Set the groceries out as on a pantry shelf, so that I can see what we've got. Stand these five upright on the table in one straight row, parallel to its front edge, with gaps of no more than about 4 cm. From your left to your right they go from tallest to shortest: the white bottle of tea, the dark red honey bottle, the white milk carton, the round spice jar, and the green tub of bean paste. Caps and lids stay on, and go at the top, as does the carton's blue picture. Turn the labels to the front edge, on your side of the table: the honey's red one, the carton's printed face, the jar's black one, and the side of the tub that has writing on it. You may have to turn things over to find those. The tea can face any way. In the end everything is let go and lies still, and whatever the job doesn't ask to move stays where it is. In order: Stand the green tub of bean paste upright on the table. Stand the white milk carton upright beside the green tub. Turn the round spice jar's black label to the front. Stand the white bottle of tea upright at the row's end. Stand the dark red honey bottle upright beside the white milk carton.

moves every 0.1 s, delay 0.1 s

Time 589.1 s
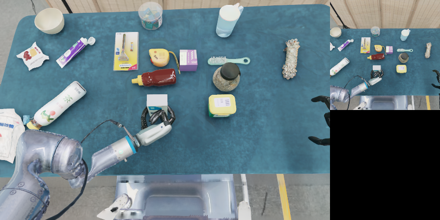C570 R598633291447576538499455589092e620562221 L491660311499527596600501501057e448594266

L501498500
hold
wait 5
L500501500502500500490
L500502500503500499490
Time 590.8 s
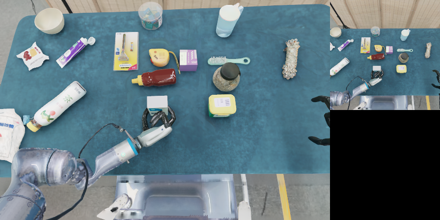C570 R598633291447576538499455589092e620562221 L491662312498519598600499502059e443600260

L500502500500500500522
L500503499499500501505e494499500
L499503499e494499500
L498503500
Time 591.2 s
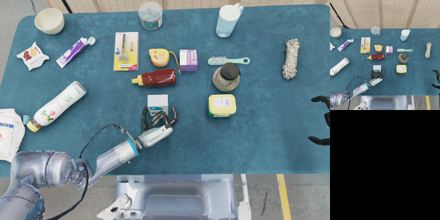C570 R598633291447576538499455589092e620562221 L492662312499518598600499502081e443601259

L499502500
hold
hold
hold
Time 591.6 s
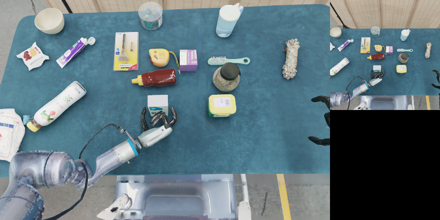C570 R598633291447576538499455589092e620562221 L492663312498519598600499502081e442601259

hold
hold
R492501510497496500500 L498497489499499498500
R485502521495491500500 L497494478498499497500
